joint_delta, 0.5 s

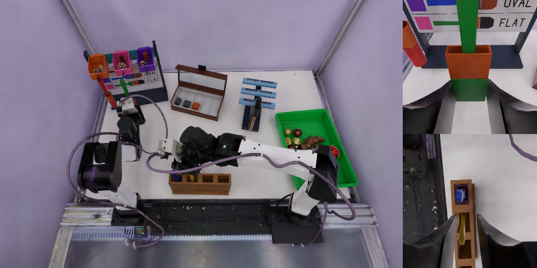R joints 70 95 83 -35 -10 -14, 133 116 206, 5 70 -71, 100 -6 2, 28. L joints 2 94 28 63 -9 -1, 430 346 146, 98 19 -7, 19 -98 0, 39. Camera -157 29 973, 48 2 -88, 0 -100 -3

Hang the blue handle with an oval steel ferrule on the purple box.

R504501501499483498502 L500500500500500500461
